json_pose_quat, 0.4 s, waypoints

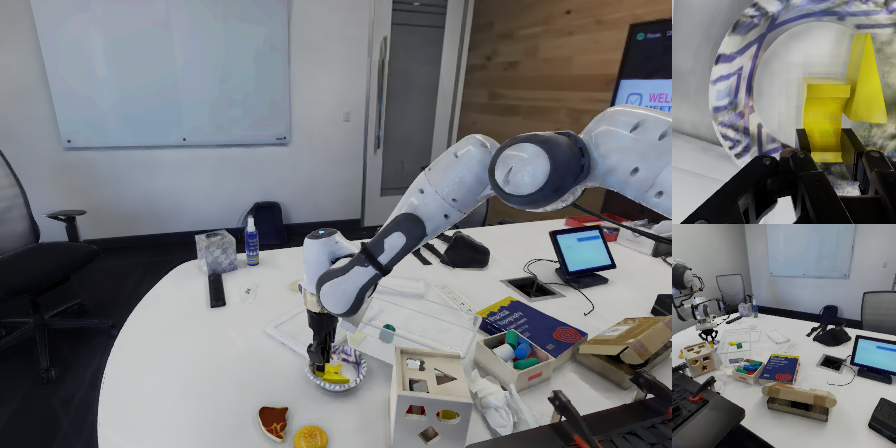R 567 411 37, -2 -2 -100, -80 61 0, 29. Camera -157 618 681, 89 -28 -35, -29 -96 3
{"arm": {"position": [0.567, 0.411, 0.037], "rotation": [0.014, 0.444, -0.896, 0.007], "gripper": 0.029}}

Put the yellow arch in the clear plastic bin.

{"arm": {"position": [0.561, 0.370, 0.142], "rotation": [0.021, 0.445, -0.895, 0.007], "gripper": 0.000}}
